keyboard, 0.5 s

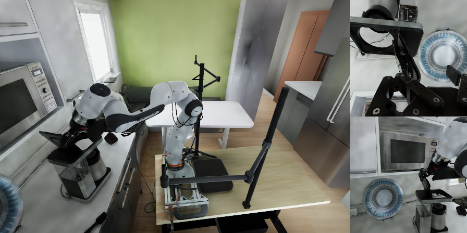R -492 484 624, -64 76 11, -17 0 -99, 79. Camera 976, 0 50 87, 100 0 0

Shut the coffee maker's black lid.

> a36 f12 w36 k2 e2
